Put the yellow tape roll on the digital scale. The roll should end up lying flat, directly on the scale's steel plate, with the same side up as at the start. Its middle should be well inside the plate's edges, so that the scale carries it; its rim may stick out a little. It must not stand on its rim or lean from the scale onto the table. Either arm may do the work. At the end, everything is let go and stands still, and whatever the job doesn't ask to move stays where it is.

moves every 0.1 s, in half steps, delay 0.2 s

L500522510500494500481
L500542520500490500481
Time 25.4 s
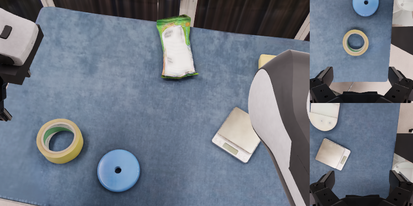C563 R559640305501600497486497401085e540552191 L436636325499600499480499402085e416552209

L500570533500484500483
L499594539498478500500
L499598537496478501500
L499604537494478499500
L501604536496478499500
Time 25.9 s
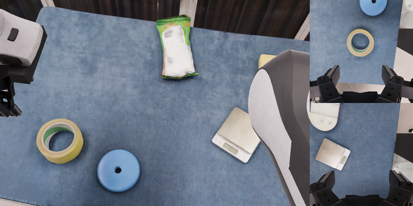C563 R559640305501600497486497401085e540552191 L436642329499600502487502401066e417551213

L502600534496478499500
L504602532496476499500
L504606530496476499500
L503602528498476498500
L504606524498476498500
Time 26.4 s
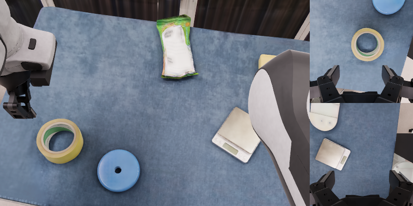C563 R559640305501600497486497401085e540552191 L436659335499600501499501400066e420546228

L504606520498476498500
L503600518498478498500
L504578511496482499500
L503568507496486499500
L503556506498488498500
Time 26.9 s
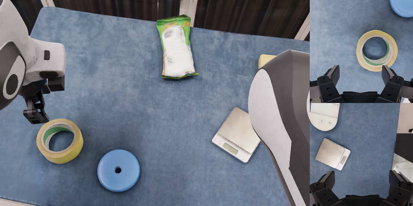C563 R559640305501600497486497401085e540552191 L436677340499600501512501401066e423544245

L501548508500490498500
L501544508500490498500
L501540504498492498500
L502534502498494498500
L502530502
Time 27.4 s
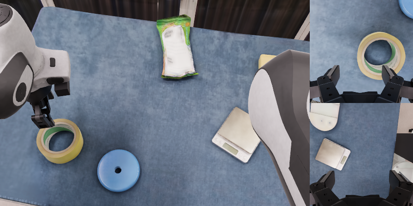C563 R559640305501600497486497401085e540552191 L436684341499600501516501401066e424544253

L505530503
L505530503
L503532504
L502528502
L502522502
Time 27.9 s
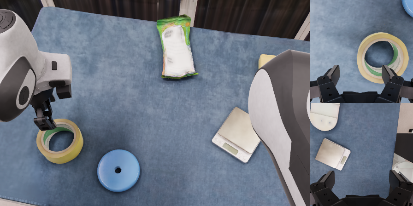C563 R559640305501600497486497401085e540552191 L436687341500600500517500401066e424545257

L502518502
L502514502
L502512502
L502512502
L502512502
L502510502
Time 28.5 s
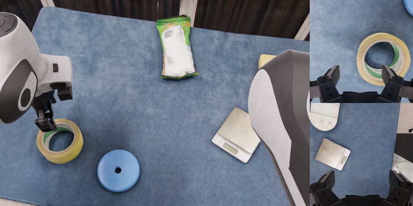C563 R559640305501600497486497401085e540552191 L436689341500600500517500401066e424545259

L502506502
hold
L501498504
L500496502
hold
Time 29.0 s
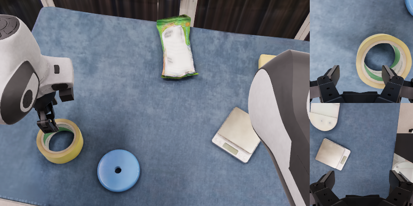C563 R559640305501600497486497401085e540552191 L436691341500600499518499402066e424546261

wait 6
L498526498
L494556499
L494574499
L494588499
L496580499
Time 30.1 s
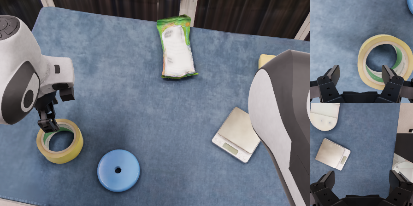C563 R559640305501600497486497401085e540552191 L436693342500600500519500402066e425547264

L496564501
L495538505
L496518509
L494506511
L494500511
